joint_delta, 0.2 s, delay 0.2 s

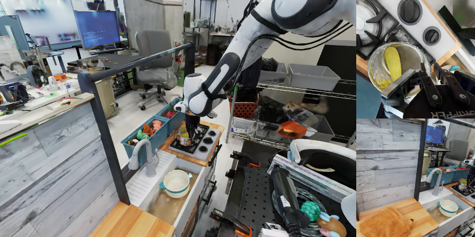R joints -34 57 12 -97 -22 151 -55, 592 -232 79, -2 0 -100, -74 67 2, 26. Camera 306 434 644, 41 -75 -52, -88 -48 0

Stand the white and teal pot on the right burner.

R497495504498498504495499
